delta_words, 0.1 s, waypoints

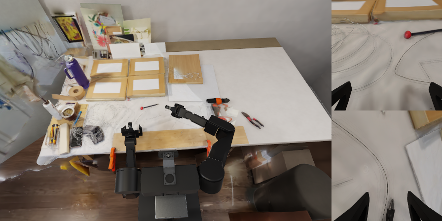R 59 1141 763, -24 73 64, 35 -55 76, 49. L -260 1142 614, -8 38 92, 100 3 8, 99. Camera 1208, -1 83 55, 100 1 0

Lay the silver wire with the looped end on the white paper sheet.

R right 9 down 31 away 11 cw 1 tipright 1 close 27 L close 1
